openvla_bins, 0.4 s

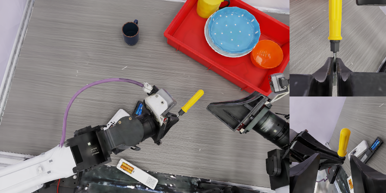R 177 24 505, -77 -59 24, 37 -11 92, 44. L 82 58 551, 84 -35 42, 54 67 -51, 3. Camera 756, 0 -22 -98

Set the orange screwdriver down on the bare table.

124 131 132 129 126 127 127 128 128 128 128 129 129 0
